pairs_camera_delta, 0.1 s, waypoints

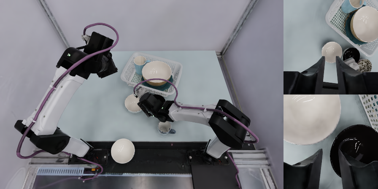R 39 75 875, -30 -15 94, 74 -66 13, 32. L -136 -106 668, 1 -23 97, 93 -36 -10, 23. Camera 856, -2 -51 -86

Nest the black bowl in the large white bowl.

R: position x=+0 y=+0 z=+0 rotation rx=+0.0 ry=+0.2 rz=+0.2 grip=-32 | L: position x=+0 y=+0 z=+0 rotation rx=+0.0 ry=-0.1 rz=+0.2 grip=+7
